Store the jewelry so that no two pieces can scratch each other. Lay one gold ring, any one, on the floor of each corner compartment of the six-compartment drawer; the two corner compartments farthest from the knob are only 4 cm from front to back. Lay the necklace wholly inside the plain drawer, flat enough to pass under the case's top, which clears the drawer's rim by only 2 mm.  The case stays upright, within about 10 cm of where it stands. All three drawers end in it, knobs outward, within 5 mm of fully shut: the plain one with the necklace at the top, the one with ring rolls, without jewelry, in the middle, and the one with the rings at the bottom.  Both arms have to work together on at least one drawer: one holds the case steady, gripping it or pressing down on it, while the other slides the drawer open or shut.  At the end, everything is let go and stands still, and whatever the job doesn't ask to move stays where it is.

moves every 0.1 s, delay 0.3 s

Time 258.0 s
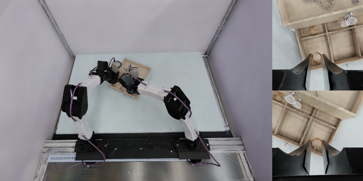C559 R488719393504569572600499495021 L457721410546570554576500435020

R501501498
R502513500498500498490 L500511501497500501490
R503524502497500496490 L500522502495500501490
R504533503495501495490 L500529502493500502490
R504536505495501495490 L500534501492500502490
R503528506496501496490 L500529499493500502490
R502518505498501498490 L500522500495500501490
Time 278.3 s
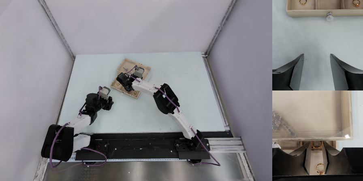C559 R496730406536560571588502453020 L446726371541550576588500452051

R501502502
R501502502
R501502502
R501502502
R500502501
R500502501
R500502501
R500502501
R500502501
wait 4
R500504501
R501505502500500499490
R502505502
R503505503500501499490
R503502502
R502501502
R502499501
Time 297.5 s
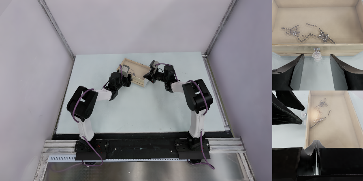C559 R505710410412517545545500589000 L479717412544533584589500453050

R504511499497502497500 L507497513
R503511499496502498500 L506498510
R503510498496502498500 L504498508
R502510498496502498500 L504498508
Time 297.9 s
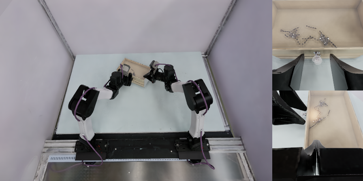C559 R505710410412517545545498589000 L480718414544532584589500454050

R502499498499501502500 L497497496
R501488498502501505500 L492496484
R500478498505500508514 L484493471500500500496
R498468498507500511506 L479487460
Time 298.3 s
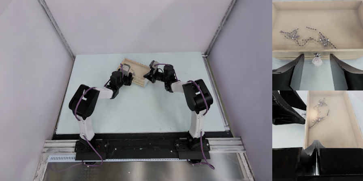C559 R505710410413518546546498589000 L480718415544532584589500454050

R497461497509498511522 L480477463503500498492
R496454496510497511514 L482475468504500498494
R495452496512496510527 L486485476502499499494
R495450497513495509514 L489494482
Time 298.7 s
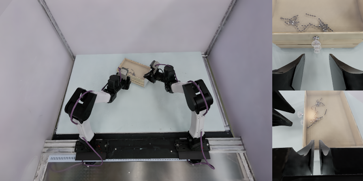C559 R506710410414517549549499587009 L476718406544534583589500454047

R494450498514495509514 L493500490
R494450498514495509505 L494503494
R494452499514495509500 L495505495
R494452499514495509500 L496505496
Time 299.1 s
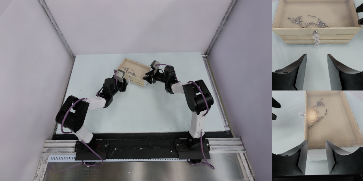C559 R506709410415516550550501586035 L472711399544529585589500454040

R494453498514495508500 L495505496
R494453499514495508500 L496505496
R495455499514495508500 L496504496
R495462500513495507500 L497503497
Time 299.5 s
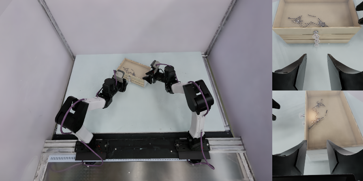C559 R506708410415516550550501586039 L472711399544529585589500454040

R496474501511496505500 L498501499
R498483502508498503500
R499489503507499502500
R499493503505500501500
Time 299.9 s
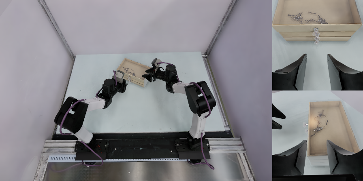C559 R505700409413508548548499588039 L472712398544531584589500454040

R500496503503501500500
R500500503
R500502503
R500502502
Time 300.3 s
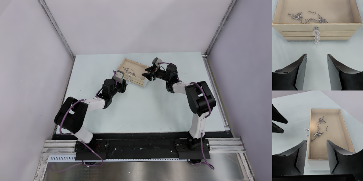C559 R505697409412503546546494588039 L471712397544531584589500454040

R500502502
R500502502
R500502502
R500502502
R500502501
R500503501
R500503500
R500502500
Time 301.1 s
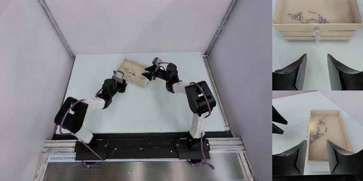C559 R505696409412502547546494588039 L471712398543531584589500454040

hold
hold
hold
hold
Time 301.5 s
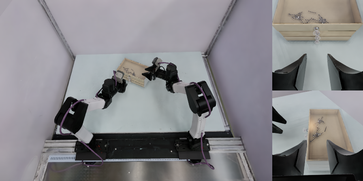C559 R505697410412503547547494588039 L471712398543531584589500454040

R500509500498500500478
R500517501496500499478
R500526501494500499472 L503502509501501500507
R500533501493500498487 L507504518500501500507
R500534500492500497487 L511505527500501500513
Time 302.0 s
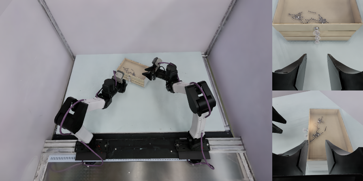C559 R505697410412504547547494588018 L471712398543531584589500454040

R500531499493500497500 L515503533501501499508
R501526498494500495500 L517498534502501499511
R501525498494500494500 L516498532503502499506
R502526498493500492500 L516497529503502499506
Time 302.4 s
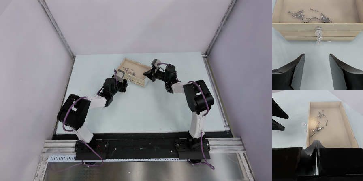C559 R505703410412508547547498588000 L472715401542534584589500455051

R502526499493500491500 L515498525503502499500
R502521499495500493500 L514497521503502499500
R501516498496499495500 L513497519503502499500
R500513497497499498500 L512496517503502499500
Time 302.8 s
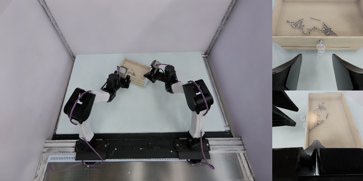C559 R506708410413514547548499588000 L475717410542534584590500455060

R500511497497499498500 L512495515503502499500
R500511497497499499500 L512495514503502499500
R500511497497499499500 L512495514503502499500
R500511497497499499500 L510496512502502499500
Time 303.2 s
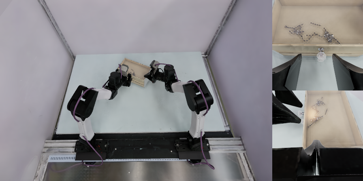C559 R506710410414518547548498588000 L477718414542534584590500455061

R500511498497500499500 L509496509502502499500
R500511498497500499500 L508495506502502499500
R500511498496500499500 L508495506502502499500
R500510497496500499500 L508495506502502499500
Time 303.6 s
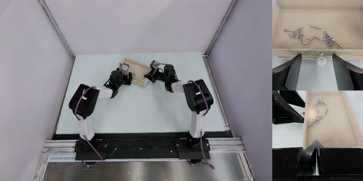C559 R506710410414518547548498588000 L478718416542533585590500455061

R500510497496500499500 L508495506502502499500
R501510496496500499500 L507495505502502499500
R501510496496500499500 L506495504502502499500
R501510496496500499500 L505494503502502499500
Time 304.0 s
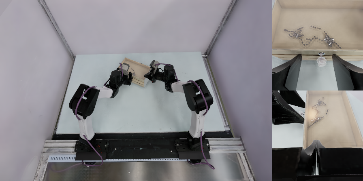C559 R506710411414518547548497588000 L478718417542533584589500455061

R500510495496500499500 L504494502
R500510495496500499500 L504494501
R500510495496500499500 L503494501
R500510495496500499500 L503495501
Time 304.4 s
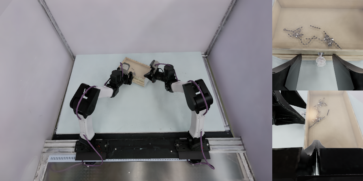C559 R506710411414518548548497588000 L479719417543533584589500455061

R500509495496500499500 L503495501
R501509495496500499500 L503495501
R500509496496499499500 L502495501
R500508496497499499500 L501496501
R500508496497499499500 L501496501
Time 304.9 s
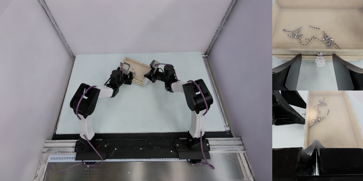C559 R506710411414518548548497588000 L479718417544533584589500454061

R500508496497499499500 L501496501
R500508496497499499500 L500496501
R500508496497499499500 L500496502
R500508496497499499500 L500496502
R500508496497499499500 L500496501
R500508496497499499500 L500496501
R500508496497499499500 L500496501
R500508496497499499500 L500497501
R500508496497499499500 L494495490
R500508496497499499500 L487494478500499500500
R500497496500499502500 L481491465500499500491
R499486496502499505500 L474491452498499501491
R498476496505499508514 L472501449495499502484
R498466497507499510506 L472513451493499504490
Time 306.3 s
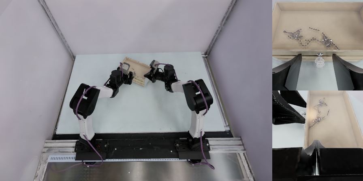C559 R506710411414518548548497588000 L479715417545529585588500453060

R498460498508499510522 L476525460490498505490
R498453499510498510514 L479532467488498506500
R498451501512499509527 L483535476488498506500
R500449505514500508514 L485538480487498506500
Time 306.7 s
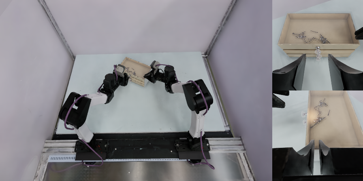C559 R506710410414515548549499587008 L475704406546520587588500453043

R500448506515501507514 L485540481487498506500
R501448507515501506506 L486540482487498506500
R501448508515501506500 L486540482487498506500
R501448508515501506500 L486539483487498506500
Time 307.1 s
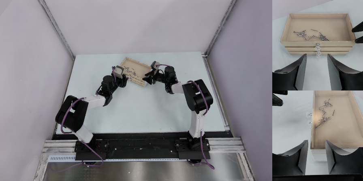C559 R505710408412514546546503589035 L474702404546518587588500453040

R501448508515502506500 L487535485488498506500
R501448508515502506500 L489526489490498505500
R501448508516502506500 L493517493493499504500
R501449508516501506500 L495511495495499502500
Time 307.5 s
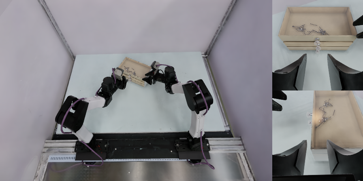C559 R505710408412514545546503589039 L472707401546523586588500453040

R500452508516501506500 L497508497497499502500
R500461508514501505500 L498505499
R498472507511500504500
R499483506508500503500
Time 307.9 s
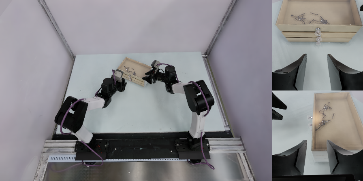C559 R505705408412512546547502588039 L471711399544529585589500454040

R499488505506500502500 L501498501
R499491505505500501500 L501498501
R499495504 L501498501
R499499502 L501498501
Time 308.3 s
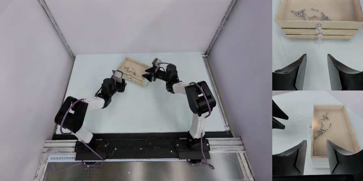C559 R505699409412505547547496588039 L470712399543532585589500455040

R500504501 L502498501
R500506500 L502498501
R500506500 L502498501
R500506500 L502498501
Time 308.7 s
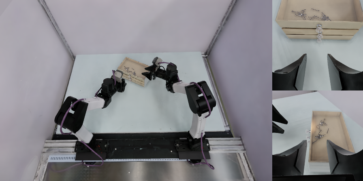C559 R505695410412502547547493588039 L470712399543532585589500455040

R500506500 L502498501
R500506500 L502498501
R500506500 L501498501
R500506500 L501498501
R500506500 L501498501
R500506500 L501498501
R501505500 L501498501
R501503500 L501498501
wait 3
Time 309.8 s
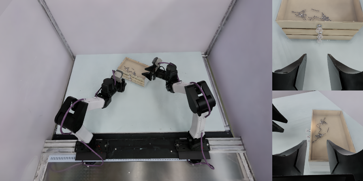C559 R505696410412503547547494588039 L470712399543531585589500455040

hold
hold
hold
hold
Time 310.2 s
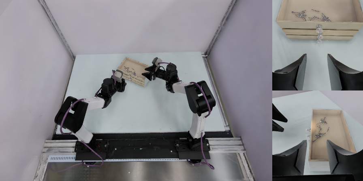C559 R505697410412503547547494588039 L470712399543531585589500455040

done
